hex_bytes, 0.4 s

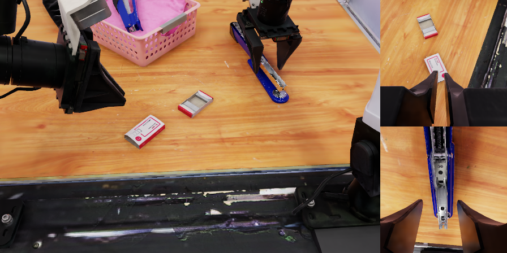R 165 398 549, -3 99 12, 97 0 25, 50. L -108 314 356, 81 43 39, 44 -1 -90, 8. Camera 437, 0 74 68, 100 0 0

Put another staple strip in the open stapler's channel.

82F7BA63D81A8177CC6E7800800800800800800E9C
